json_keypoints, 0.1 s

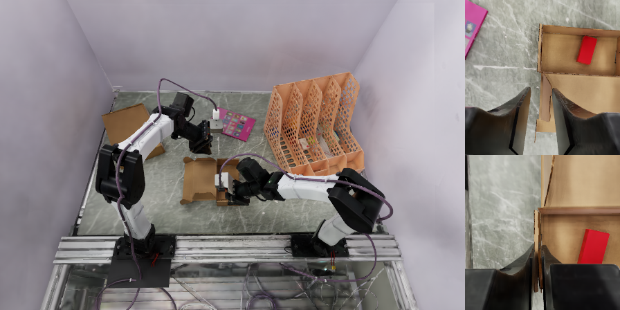R 159 15 44, -2 73 -69, 100 2 -1, 8. L 332 92 143, 2 -74 -67, -100 -5 3, 29. Camera -186 43 943, 52 -4 -85, -1 -100 4
{"right": {"points": [162.0, -71.7, 126.0, 145.6, 15.2, 43.7, 173.3, 15.8, 43.4]}, "left": {"points": [329.0, 180.7, 223.0, 306.8, 90.4, 143.2, 356.2, 92.9, 142.0]}}

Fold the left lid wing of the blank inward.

{"right": {"points": [162.0, -71.7, 126.0, 149.4, 15.3, 43.7, 169.4, 15.7, 43.5]}, "left": {"points": [325.3, 188.4, 212.3, 300.0, 100.2, 131.0, 350.0, 101.0, 129.9]}}
